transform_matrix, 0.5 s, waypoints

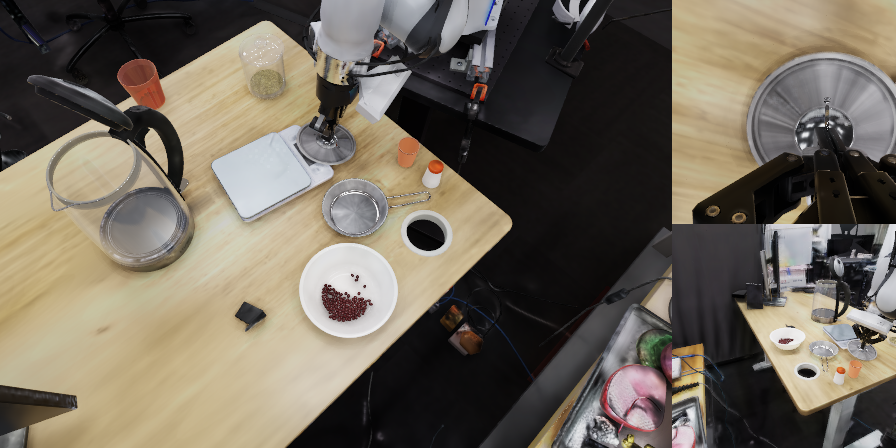R 408 -94 36, 10 -10 -99, 100 3 9, 4. Camera 866 188 715, -39 -22 -89, -50 87 0
matrix: -0.016 0.995 0.096 0.408 0.995 0.025 -0.101 -0.094 -0.103 0.094 -0.990 0.036; gripper: 0.004

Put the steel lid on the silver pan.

matrix: -0.256 0.966 0.044 0.438 0.963 0.258 -0.073 -0.056 -0.082 0.023 -0.996 0.084; gripper: 0.000
